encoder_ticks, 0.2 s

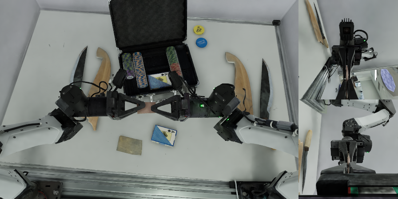R joints 44 97 43 54 -48 81, 224 -13 233, -3 100 0, -15 -1 99, 4. L joints -41 95 39 58 47 -84, 232 33 234, 3 -100 1, -15 1 99, 4. Camera -5 7 851, 38 0 -92, 1 -100 0
2544,3150,2532,2663,1506,2970,4,1580,3125,2488,2711,2579,1098,4

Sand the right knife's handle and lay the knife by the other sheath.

2546,3149,2529,2658,1512,2972,0,1579,3123,2485,2712,2579,1100,16
